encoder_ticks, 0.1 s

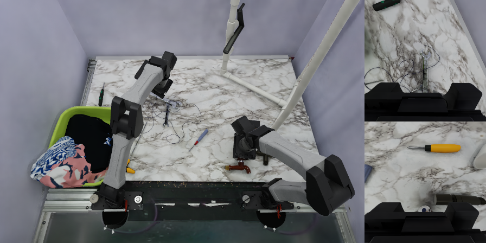R joints 29 73 39 -44 8 35, 168 -210 26, 24 -3 -97, -12 -99 0, 35. L joints -23 136 129 -71 -20 -84, 474 124 79, 32 24 -92, 86 -48 17, 44. Camera -161 44 948, 49 0 -87, 0 -100 0
2381,2875,2488,1546,2141,2449,35,1788,3592,3513,1244,1821,1097,44

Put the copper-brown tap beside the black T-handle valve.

2378,2869,2478,1559,2148,2450,0,1787,3590,3514,1244,1820,1098,45
